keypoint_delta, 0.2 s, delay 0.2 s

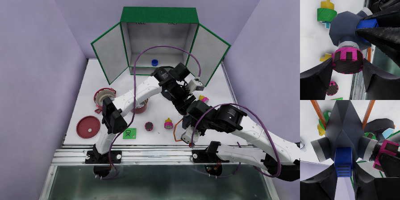R 230 647 269, -12 94 33, -81 -28 51, 24. L 168 635 307, 65 72 -23, 14 -41 -90, 52. Camera 850, 0 87 49, 100 0 0

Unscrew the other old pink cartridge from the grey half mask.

R500500501480493512519506488 L498502501497515539503485464
